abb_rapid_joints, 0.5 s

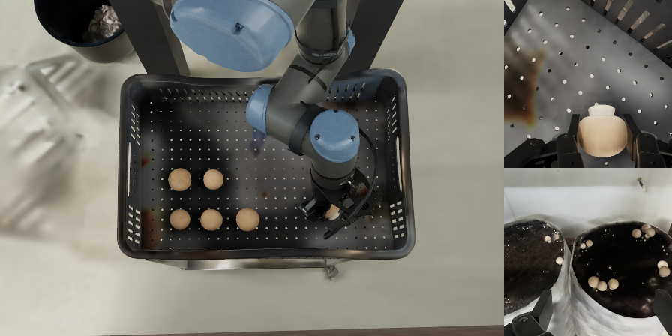R joints -56 -35 -134 -48 64 18, 377 -306 1372, 84 4 -54, 3 -100 -1, 88. L joints 147 -157 -105 5 79 17, -477 -141 657, -28 -7 -96, -60 79 11, 40. Camera -626 -3 1892, 19 1 -98, -1 -100 -1
T_ROB_R: MoveAbsJ [-55.9,-35.0,-133.9,-47.8,64.0,18.3], vmax, fine, tool0;
T_ROB_R: g_MoveTo 87.5;
T_ROB_L: MoveAbsJ [147.2,-157.3,-105.0,4.7,78.9,17.4], vmax, fine, tool0;
T_ROB_L: g_MoveTo 40.0;

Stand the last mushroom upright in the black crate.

T_ROB_R: g_MoveTo 87.6;
T_ROB_L: MoveAbsJ [144.6,-151.0,-103.3,-9.2,84.8,15.8], vmax, fine, tool0;
T_ROB_L: g_MoveTo 0.9;
